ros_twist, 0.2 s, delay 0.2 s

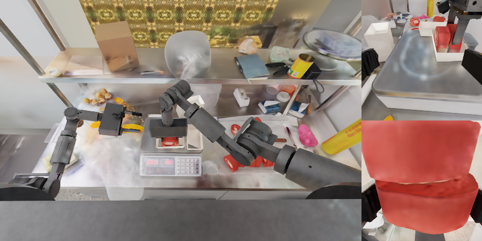R 441 52 141, 0 0 -100, 3 -100 0, 67. L 522 215 194, 4 -95 -31, -100 -4 0, 96. Base. Camera 62 1 851, 58 0 -81, -1 -100 0

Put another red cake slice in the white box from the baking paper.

right_twist: {linear: {x: 0.000, y: 0.001, z: -0.002}, angular: {x: 0.00, y: 0.00, z: 0.00}}
right_gripper: {position: 0.095}
left_twist: {linear: {x: 0.000, y: 0.000, z: 0.000}, angular: {x: 0.00, y: 0.00, z: 0.00}}
left_gripper: {position: 0.096}
cmd_vel: {linear: {x: 0.000, y: 0.000}, angular: {z: 0.00}}
